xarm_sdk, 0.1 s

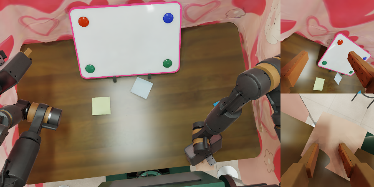R 101 -231 16, -43 -20 -88, -44 90 0, 26. L 480 346 372, 73 -19 -65, 21 -84 49, 53. Camera 199 24 1132, 17 -2 -98, -11 -99 0
right.set_servo_cartesian([100.6, -230.7, 15.5, 179.7, -28.5, -154.0])
right.set_gripper_position(311)
left.set_servo_cartesian([480.3, 346.0, 371.8, 143.0, -35.4, 37.7])
left.set_gripper_position(623)

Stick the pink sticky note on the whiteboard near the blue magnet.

right.set_servo_cartesian([101.6, -224.9, 16.2, 179.6, -28.4, -154.0])
right.set_gripper_position(307)
left.set_servo_cartesian([480.3, 345.9, 371.7, 143.0, -35.3, 37.7])
left.set_gripper_position(614)
